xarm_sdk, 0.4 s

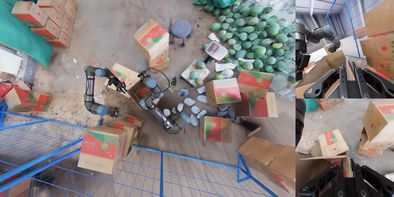R 453 -66 627, 35 45 -82, 78 -63 -1, 26. L 276 93 621, -57 -81 -16, -74 58 -34, 26. Camera 137 -322 1641, 12 16 -98, 23 -97 -13
right.set_servo_cartesian([452.8, -65.6, 627.1, -179.4, -34.8, 51.0])
right.set_gripper_position(253)
left.set_servo_cartesian([276.2, 93.3, 621.5, -115.1, -68.2, 168.4])
left.set_gripper_position(252)

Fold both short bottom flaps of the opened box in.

right.set_servo_cartesian([452.8, -65.7, 639.5, -179.4, -34.7, 51.0])
right.set_gripper_position(251)
left.set_servo_cartesian([272.7, 94.7, 631.9, -115.3, -68.1, 168.6])
left.set_gripper_position(255)
